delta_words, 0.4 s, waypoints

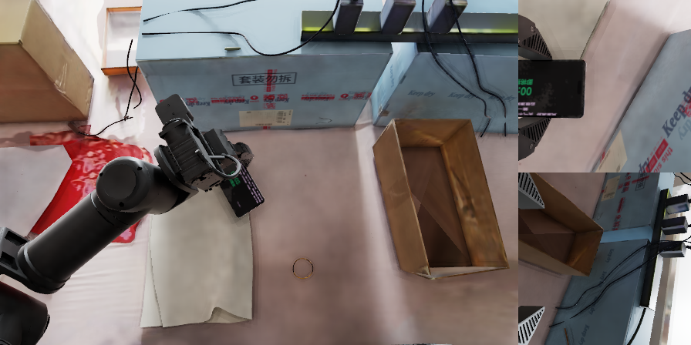R 480 486 134, -35 58 74, 91 1 42, 108. L -64 698 275, 15 97 18, 85 -22 47, 68. Camera 762, 0 93 36, 100 0 0

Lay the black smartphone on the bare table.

L right 123 down 10 near 47 tipnear 8 cw 23 tipleft 11 close 16
